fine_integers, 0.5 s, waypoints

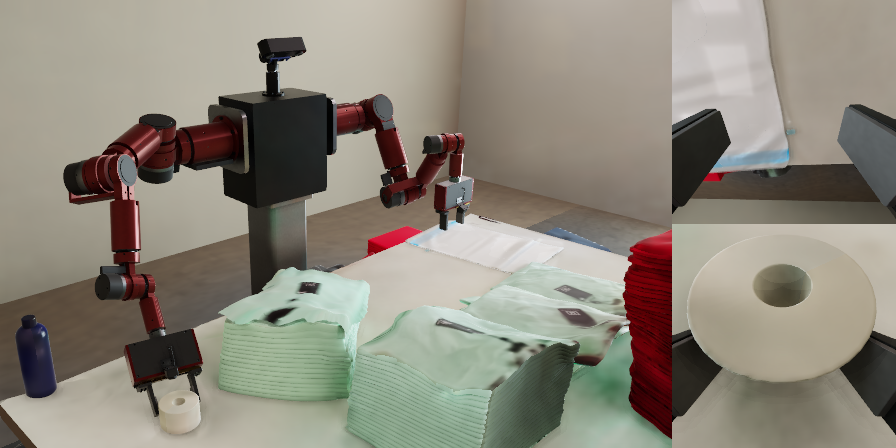R 534 -675 30, 69 -15 -71, -21 -98 0, 77. L 376 444 127, -1 1 -100, 2 -100 -1, 78. Camera 1621 -1190 858, -70 63 -34, 67 75 0
53401,-67450,3040,28122,-3005,11631,7656,37612,44406,12738,-31316,-266,173,7754

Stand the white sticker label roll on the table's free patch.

53683,-66396,19184,28315,-2586,11805,3521,37612,44406,12738,-31316,-266,173,7754
